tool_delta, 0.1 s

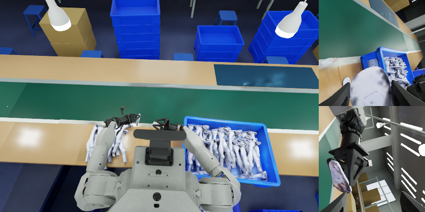R -22 1112 575, -96 -24 17, 27 -95 17, 61. L -159 1165 655, 82 33 47, 50 -82 -28, 48. Camera 1460, 0 84 54, 100 0 0

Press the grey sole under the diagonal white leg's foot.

R500493561505512493501 L512540473484509484456
